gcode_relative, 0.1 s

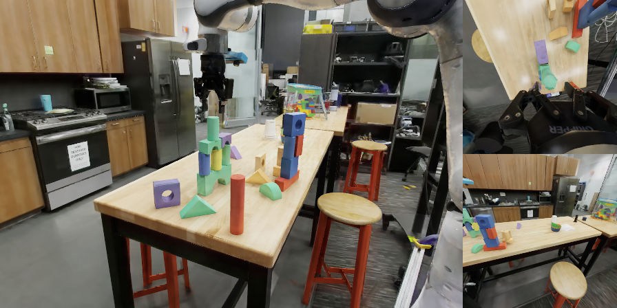R 655 -21 284, 0 0 -100, -100 -4 0, 66. Camera 88 582 399, 60 -74 -30, -77 -63 1

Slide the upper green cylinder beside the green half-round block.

G91 G1 X0.0 Y0.0 Z0.0 A0.0 B0.0 C0.0 S66.2
